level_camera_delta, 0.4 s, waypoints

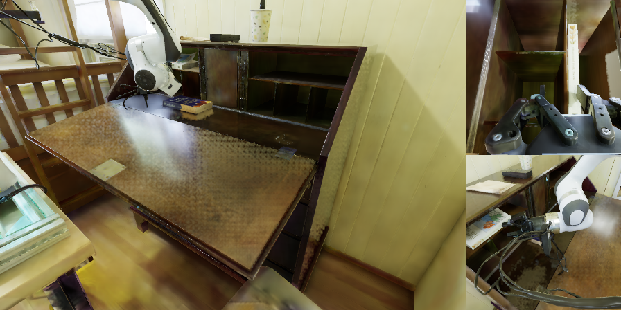R -286 161 1127, 2 6 100, -2 -100 6, 55. Camera 285, 0 47 88, 100 -1 0

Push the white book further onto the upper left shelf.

R503511515497497503501
